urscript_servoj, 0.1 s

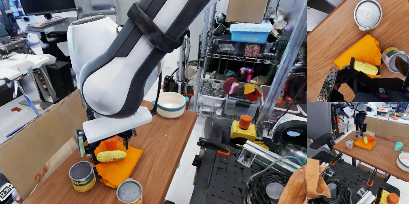R joints 20 22 -9 -123 6 145 41, 557 119 109, -1 2 -100, 56 83 1, 86. Camera 290 406 531, 36 -75 -56, -90 -44 0
servoj([0.3558, 0.3794, -0.1514, -2.1446, 0.1032, 2.5245, 0.7205])
rq_move(8)

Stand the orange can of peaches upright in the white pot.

servoj([0.4476, 0.2660, -0.1443, -2.3399, 0.0429, 2.6095, 0.8188])
